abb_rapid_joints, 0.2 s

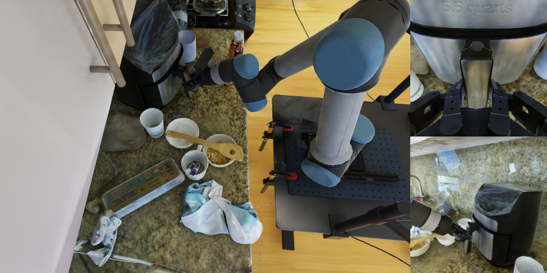R joints -218 -73 133 -199 -77 -11, 562 -204 148, 71 -28 -64, -37 -93 0, 34. Camera 452 443 949, 3 -45 -89, -100 -7 0
MoveAbsJ [-218.3,-72.5,133.1,-199.2,-77.3,-10.9], vmax, fine, tool0;
g_MoveTo 34.2;

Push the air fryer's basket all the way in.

MoveAbsJ [-218.3,-72.4,132.6,-199.2,-77.3,-10.9], vmax, fine, tool0;
g_MoveTo 0.0;
